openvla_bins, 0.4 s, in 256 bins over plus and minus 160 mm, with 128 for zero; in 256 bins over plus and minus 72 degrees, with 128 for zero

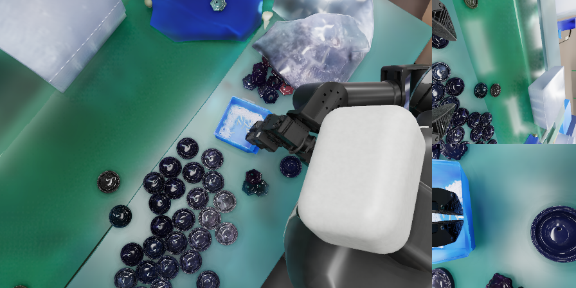R 98 -31 1102, -28 -3 96, -55 82 -14, 6. L -222 373 848, -40 -60 69, 86 -51 5, 92. Camera 1098, 0 -16 -99

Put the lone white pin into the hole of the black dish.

131 130 128 128 128 128 19 128 128 128 128 128 128 255
